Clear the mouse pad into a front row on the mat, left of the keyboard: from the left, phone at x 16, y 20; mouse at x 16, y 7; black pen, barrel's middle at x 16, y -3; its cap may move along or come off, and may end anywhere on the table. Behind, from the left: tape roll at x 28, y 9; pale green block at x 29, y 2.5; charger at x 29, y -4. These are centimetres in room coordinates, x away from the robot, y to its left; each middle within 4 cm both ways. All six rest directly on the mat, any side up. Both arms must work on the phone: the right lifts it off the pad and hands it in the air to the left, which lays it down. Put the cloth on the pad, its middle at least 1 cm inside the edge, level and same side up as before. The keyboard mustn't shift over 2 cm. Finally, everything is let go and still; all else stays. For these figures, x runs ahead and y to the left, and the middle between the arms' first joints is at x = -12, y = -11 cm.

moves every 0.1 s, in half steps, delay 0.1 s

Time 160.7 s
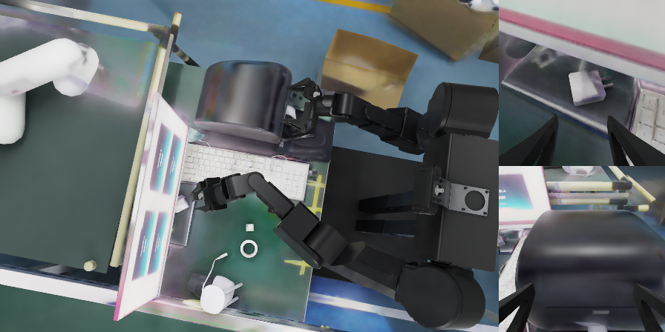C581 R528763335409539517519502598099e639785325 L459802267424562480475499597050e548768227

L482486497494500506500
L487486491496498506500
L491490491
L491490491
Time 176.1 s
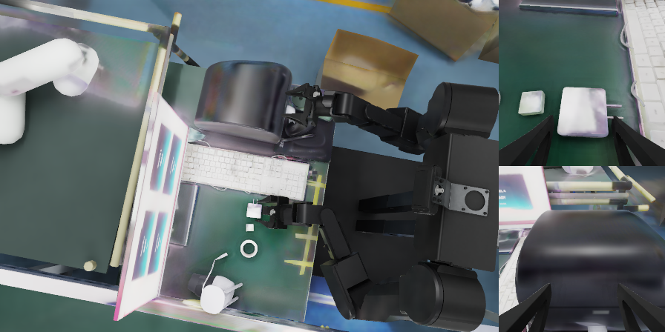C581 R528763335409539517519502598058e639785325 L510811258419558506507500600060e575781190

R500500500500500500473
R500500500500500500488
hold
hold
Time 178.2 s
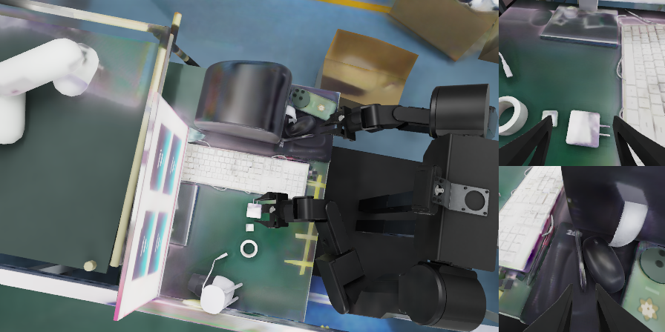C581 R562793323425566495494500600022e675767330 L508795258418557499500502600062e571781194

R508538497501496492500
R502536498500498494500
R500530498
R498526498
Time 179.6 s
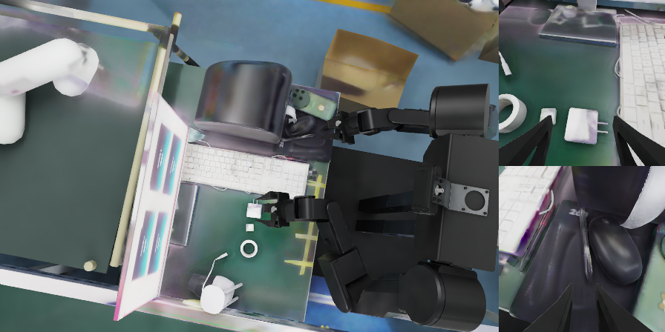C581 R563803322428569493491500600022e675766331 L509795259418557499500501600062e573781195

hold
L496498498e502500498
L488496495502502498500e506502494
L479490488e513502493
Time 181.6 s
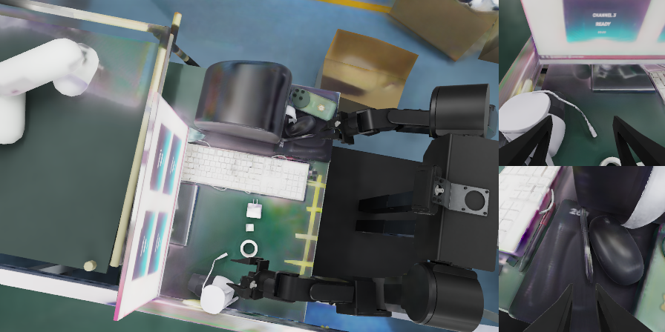C581 R563803322428569493491500600022e675767331 L490768215411544515517500599062e598784187

L507496492e510500501
L506500502
L506502506
L506502506
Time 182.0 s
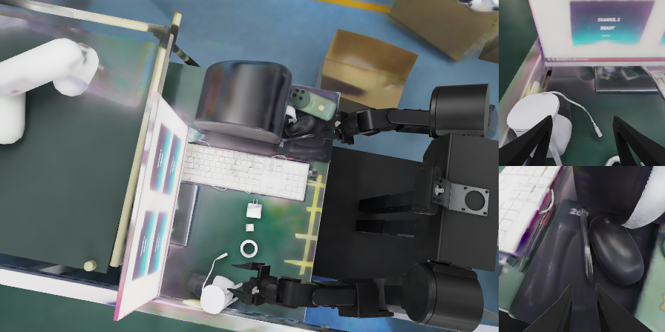C581 R563803322428569493491500600022e675767331 L490767211410542515517501599062e599785186

L506502506
L506502506
L504502504
L502500504
hold
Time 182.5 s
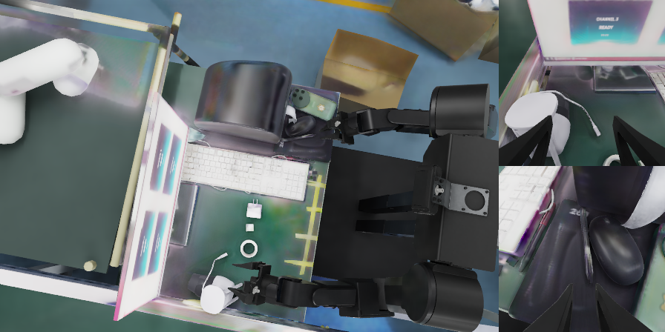C581 R563803322428569493491500600022e675767331 L491767212411542515517500599062e600785186

hold
R486514501
R474524500
R468528500
R476522498
R486520497
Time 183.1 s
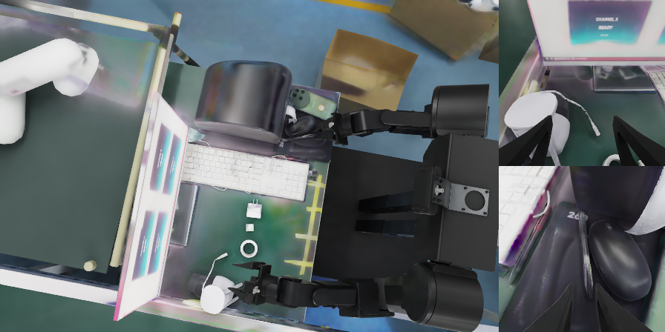C581 R558807322428569493491500600022e671770331 L491767212411542516517500599062e600785187

R488516497
R488514499
R488512499
R488512499
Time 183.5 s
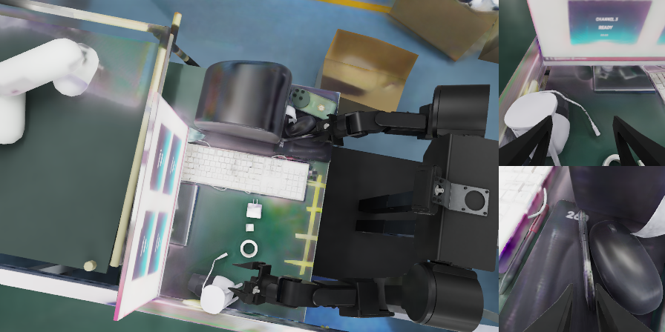C581 R556809321428569493491500600022e668772331 L491767212411542516517500599062e600785187

R490512499
R492508499
R498504500
hold
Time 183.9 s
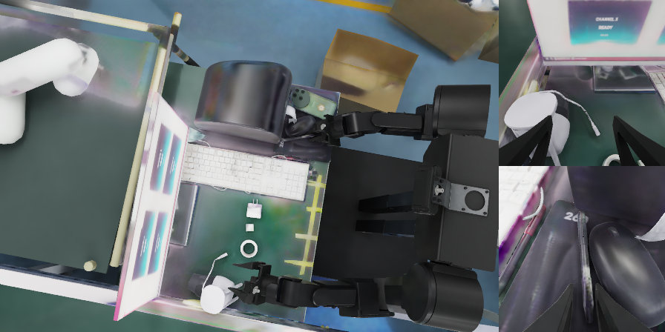C581 R554811321428569493491500600022e666773331 L491767212411542516517500599062e600785187

hold
hold
R500502498500500498478
R500502498500500498478
R500500498500500500489
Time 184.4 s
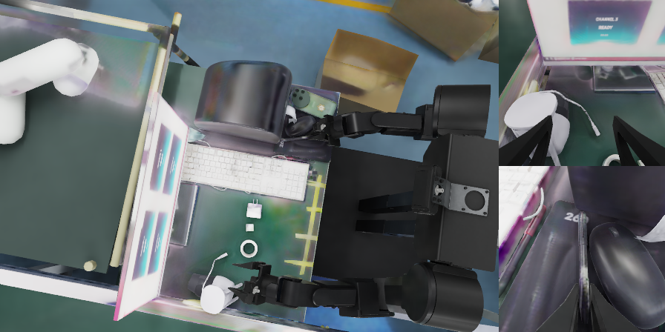C581 R554811321428569493491500600011e666773331 L491767212411542516517500599062e600785187

R500500502500500500490
R502500502500500500490
R514484503
R528468504
R542448503
R548436508
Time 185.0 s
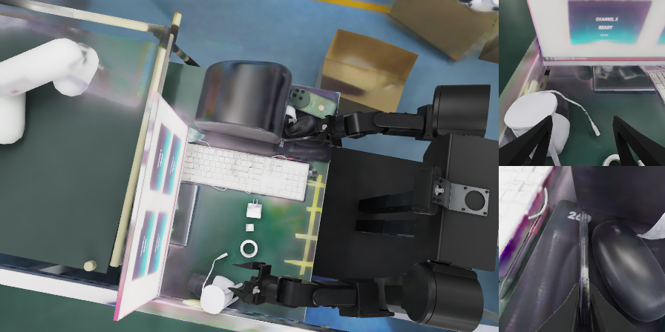C581 R555810321429570493491501600011e667773330 L491767212411542516517500599062e600785187

R527450508
R507468509
R500482506
R500484506
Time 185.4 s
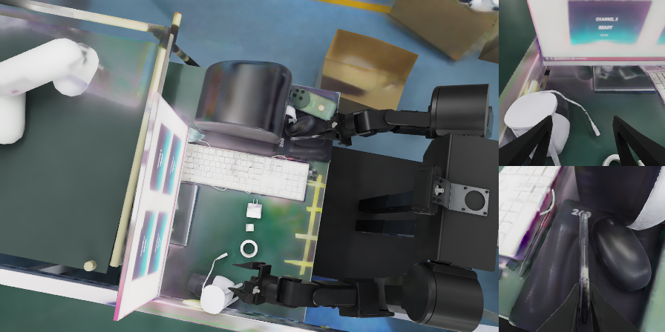C581 R561804321429570492491502600011e673768330 L491767212411542516517500599062e600785187

R498484506
R498486506
R500492504
R502496502
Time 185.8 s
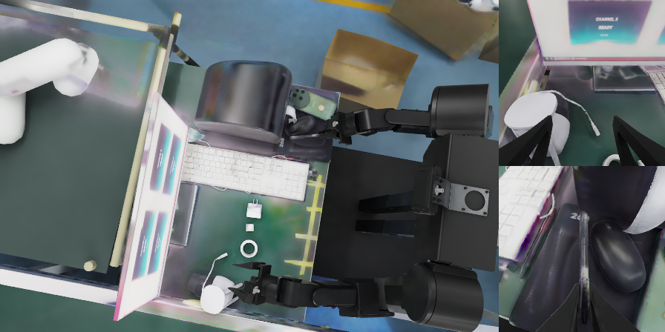C581 R561802321428569493490501600011e673768331 L491767212411542516517500599062e600785187

hold
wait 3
R494496473500496498490
R488490445500490498490
R478484420500486502490
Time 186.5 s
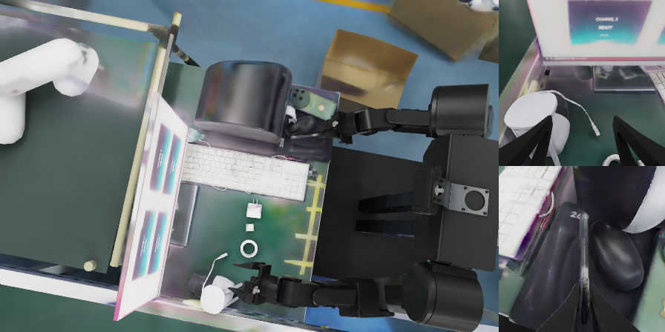C581 R561802320430571493489499599011e673769331 L491767212411542516517500599062e600785187

R470478412498488506490
R470478414496488506490
R474482416496488504490
R472484416496488502490
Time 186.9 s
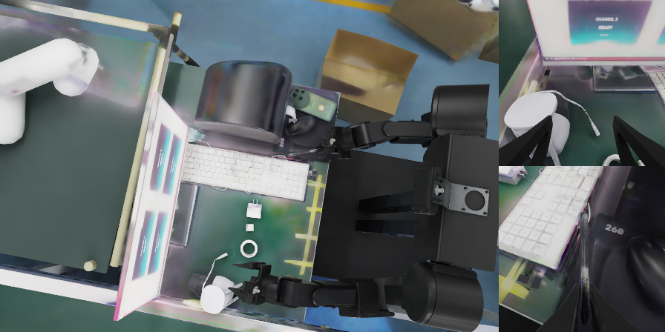C581 R558800306430570487480498598011e668773326 L491767212411542516517500599062e600785187

R472484412496486502490
R472486414496486504490
R474492414496488504490
R476498414498488502490
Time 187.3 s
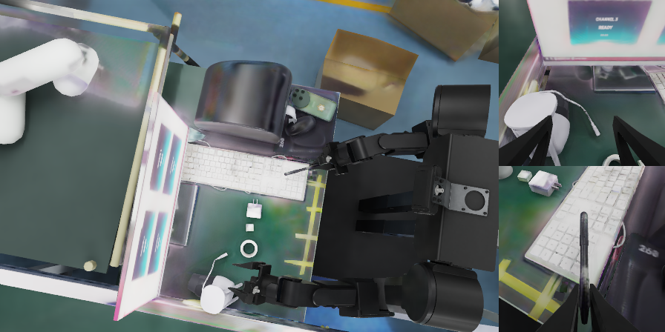C581 R554797292431569481472499596011e662777320 L491767212411542516517500599062e600785187

R477508410496486498490
R476518412498486498490
R476520414498486498490
R479522408496486496490e451520478
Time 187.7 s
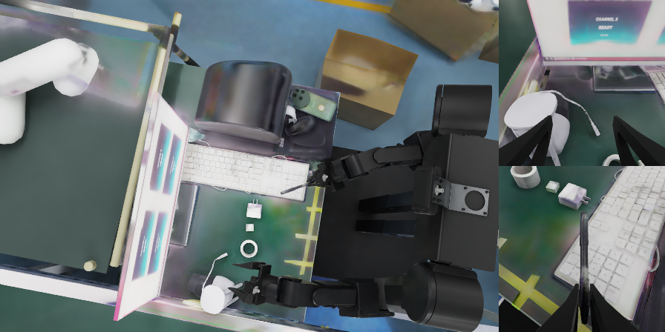C581 R551796280431569476465498594011e657780314 L491767212411542516517500599062e600785187

R476522412498486498490e447520484
R478522412500482498490
R488520443500490496490
R488526449498494498490
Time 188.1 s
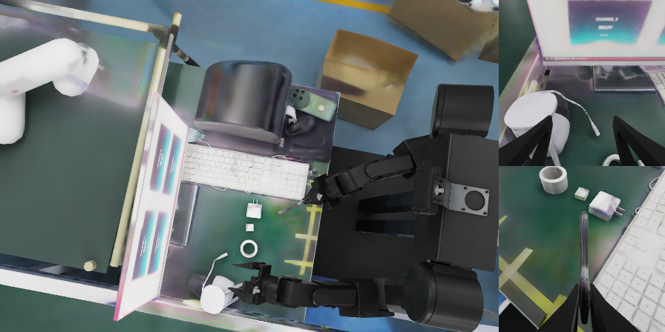C581 R547799264434569469457499590011e649784311 L491767212411542516517500599062e600785187

R487534455500494498490e468510502
R490540449500492496490e461510507
R489530455502490500490
R500536478502494498490
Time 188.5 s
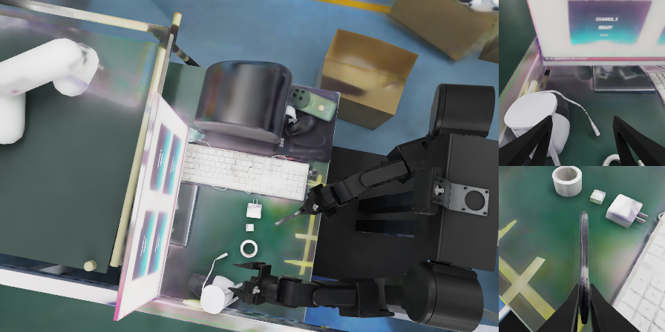C581 R545803257435568466454500589011e644785310 L491767212411542516517500599062e600785187

R503538488502496496490
R503536492e485504519
R502532494e482504523
R501530490504494498490
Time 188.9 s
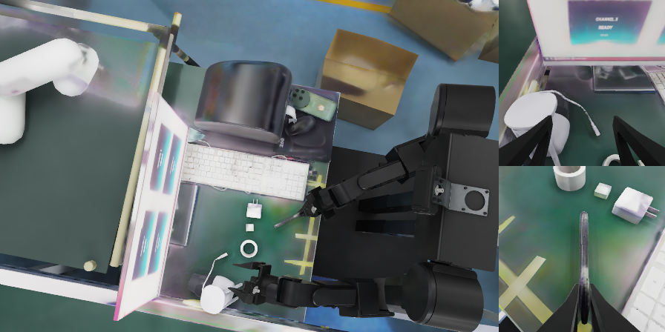C581 R545807256436568466454501589011e643785311 L491767212411542516517500599062e600785187

R499528490
R501528490
R501522492
R501516492
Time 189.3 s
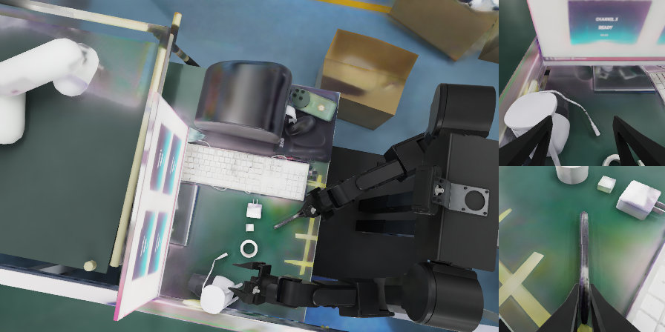C581 R545810255436569466453500588011e642785313 L491767212411542516517500599062e600785187

R500512494e485502511
R498512494e485502511
R498512494
R501512492
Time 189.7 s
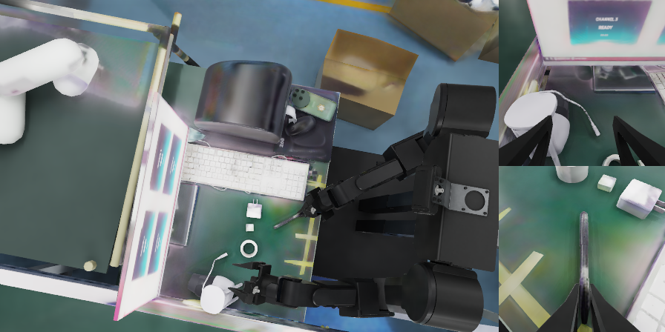C581 R545810255436569466453500588011e641786314 L491767212411542516517500599062e600785187

R501508492
R498502494
hold
hold
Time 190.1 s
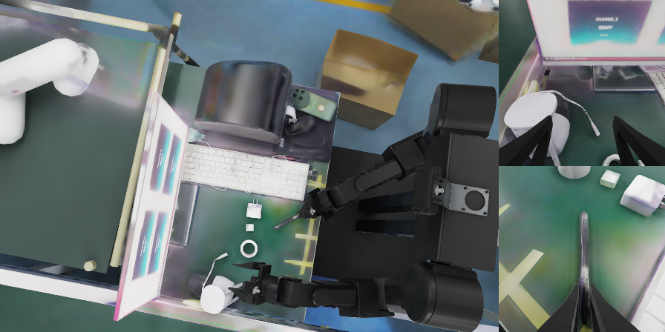C581 R545811255437569466452500588011e640786314 L491767212411542516517500599062e600785187

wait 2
R502502500500500500520
R502502500500500500520
R502502500500500500517
hold
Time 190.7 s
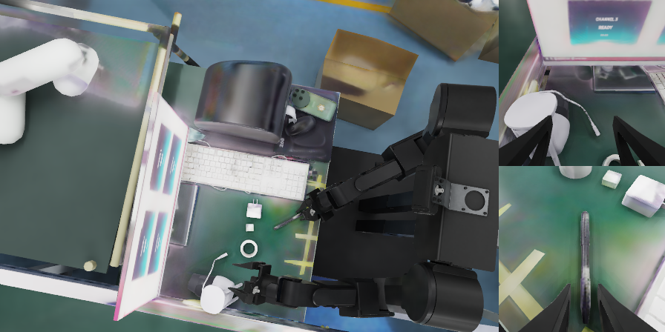C581 R545812254437569465452500588028e640786314 L491767212411542516517500599062e600785187

hold
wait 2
R507476511
R513452519
R513440545500502502500
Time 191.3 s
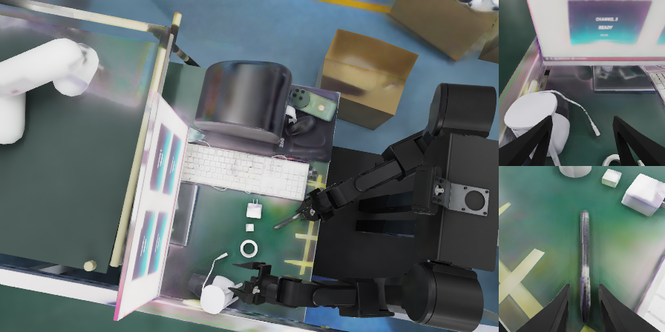C581 R545810255438570466452500588029e640786315 L491767212411542516517500599062e600785187

R513448565
R510462579500502502500
R508464579
R506460577500502502500
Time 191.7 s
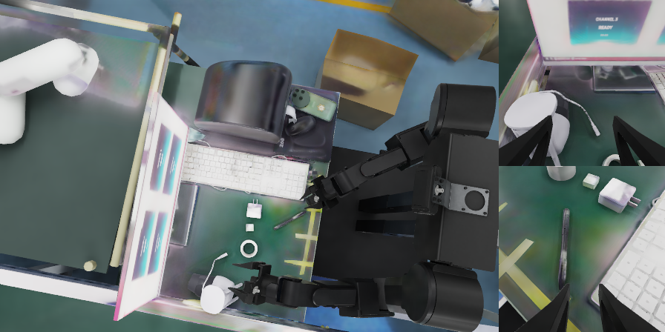C581 R548804266438571466452501588029e643784323 L491767212411542516517500599062e600785187

R508462577502502500500
R508464579
R508464577502502502500
R510466579
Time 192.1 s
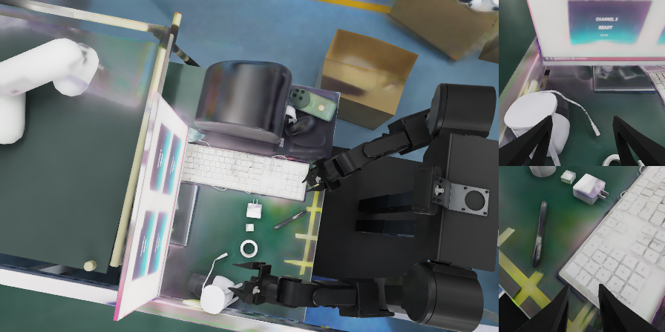C581 R549800278439572466453502588029e645782332 L491767212411542516517500598062e600785187

R510468575
R512474577502500500500
R512476579
R510476577504500502500
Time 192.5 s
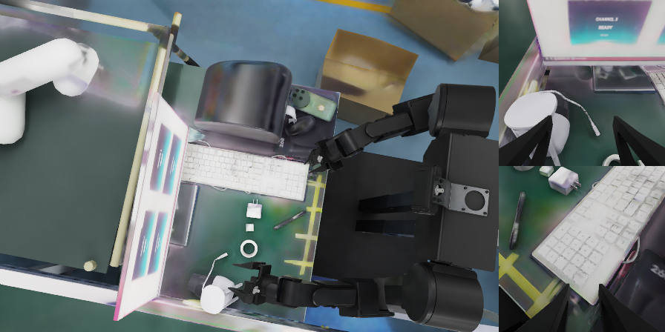C581 R551797294440573468454502589029e648776346 L491767212411542516517500598062e600785187

R514480577504500500500
R515482573
R512484575504500500500
R512486575
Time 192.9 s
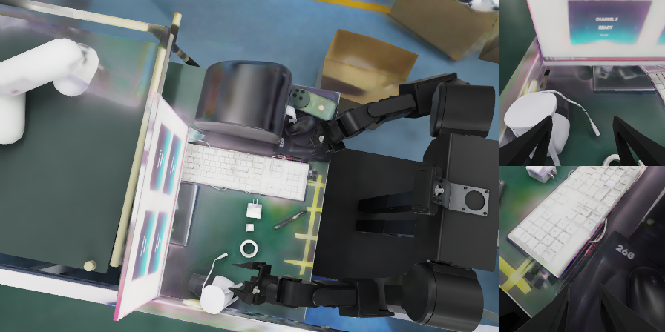C581 R553796309441575469455501589029e651768357 L491767212411542516517500598062e600785187

R512492575504500500500
R512500577504502496500
R513508573502502494500
R509508567
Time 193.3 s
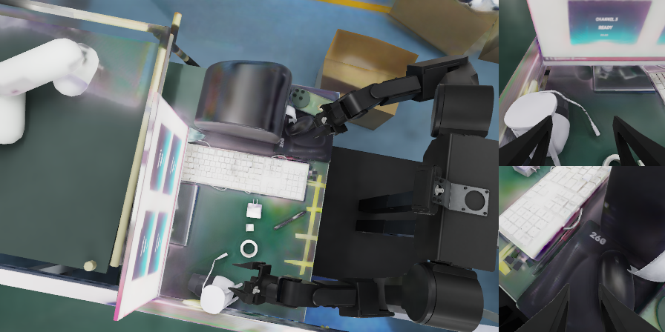C581 R554794322441575469455501589029e655759367 L491767212411542516517500598062e600785187

R510506555
R508504533
R503514518502502496500
R497520510
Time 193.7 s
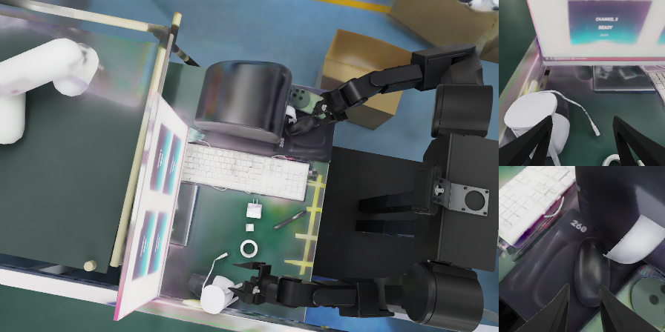C581 R555795331442576471456500590029e656753372 L491767212411542516517500598062e600785187

R495522508
R496518506
R494514504
R492512503
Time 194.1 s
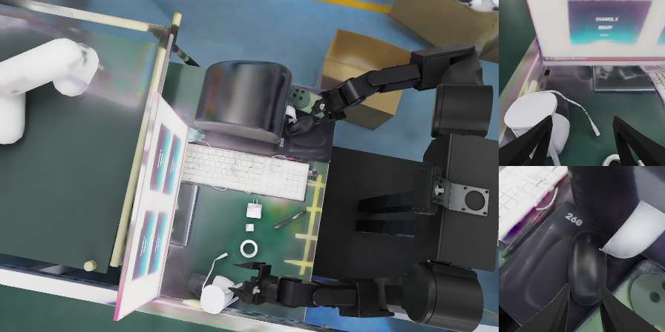C581 R555798333442577472456500590029e656754372 L491767212411542516517500598062e600785187

R492514503
R492512503
R496508500
R496504498
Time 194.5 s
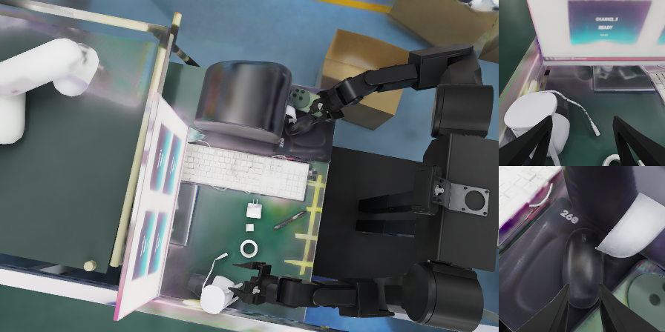C581 R554801334443577472456500590029e655754372 L491767212411542516517500598062e600785187

R496500494
R496498496
R496498494
R498498494
R498498494
R498498496
hold
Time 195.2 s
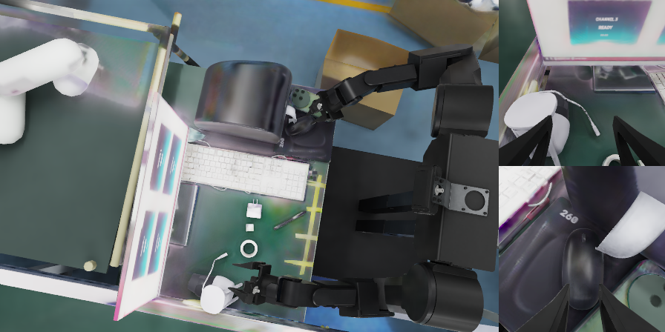C581 R554801334442577472456500590029e654754372 L491767212411542516517500598062e600785187

hold
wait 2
R500500498500500500540
R500500498500500500540
R500500498500500500532
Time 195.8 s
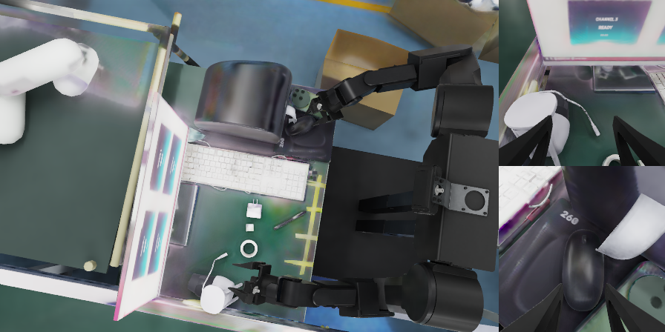C581 R553801334442577472456500590052e654754372 L491767212411542516517500598062e600785187

R500498500502500500513
R500498500500500500505
hold
hold
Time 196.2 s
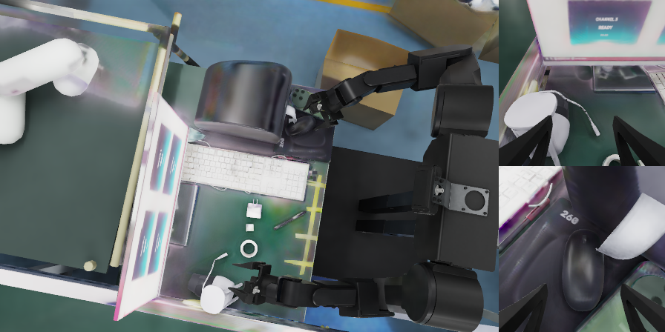C581 R553801334442577472456500590074e654755371 L491767212411542516517500598062e600785187

hold
R488512495
R481524491
R479532492502504500500
R486534497
R490530497
